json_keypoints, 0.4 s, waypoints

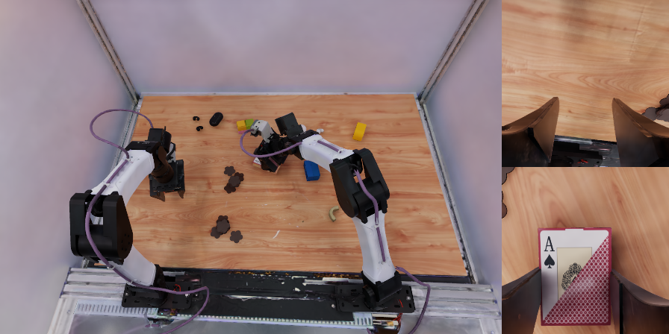R 448 -11 32, 29 62 -73, 90 -44 -2, 65. L 287 288 83, 16 3 -99, 17 -99 -1, 52. Camera -144 -19 973, 51 6 -86, 2 -100 -5
{"right": {"points": [412.9, -86.1, 118.8, 410.1, 7.3, 32.4, 486.1, -30.2, 31.0]}, "left": {"points": [268.5, 283.7, 201.5, 293.1, 251.9, 82.8, 281.1, 323.4, 83.3]}}

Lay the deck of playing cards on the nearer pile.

{"right": {"points": [339.5, -39.4, 156.5, 344.8, 52.9, 71.9, 409.1, 20.9, 71.5]}, "left": {"points": [269.8, 283.8, 201.8, 294.1, 251.9, 83.0, 281.4, 323.2, 83.3]}}
